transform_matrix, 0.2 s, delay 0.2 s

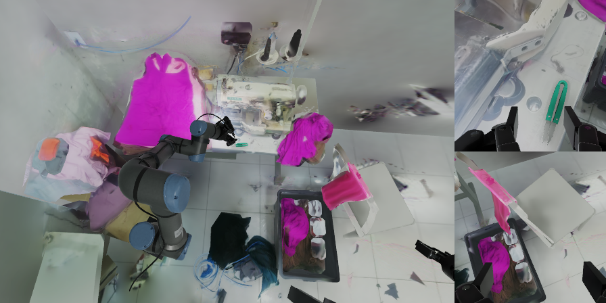R 378 -536 409, 47 1 -88, -1 -100 -1, 88. L 643 313 94, 44 -42 -80, -69 -73 0, 48. Camera 100 116 1325, 34 14 -93, 39 -92 0
right matrix: 0.882 -0.009 0.471 0.378 -0.014 -1.000 0.007 -0.536 0.471 -0.013 -0.882 0.409; gripper: 0.088
left matrix: 0.581 -0.685 0.439 0.643 -0.545 -0.728 -0.416 0.313 0.605 0.003 -0.796 0.094; gripper: 0.048

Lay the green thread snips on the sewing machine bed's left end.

left matrix: 0.534 -0.738 0.413 0.636 -0.578 -0.675 -0.458 0.271 0.617 0.006 -0.787 0.052; gripper: 0.049
